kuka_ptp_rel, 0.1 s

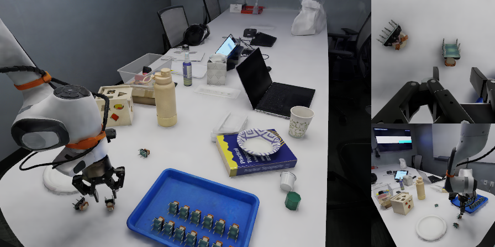R joints 44 28 -24 -150 75 169 91, 361 31 70, 1 1 -100, 58 -81 0, 46. Camera 20 -385 641, 76 34 -56, 38 -92 -4

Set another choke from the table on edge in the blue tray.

PTP_REL {A1 -1.19, A2 1.69, A3 1.31, A4 1.38, A5 2.86, A6 0.38, A7 -2.57}
GRIP(46.1)
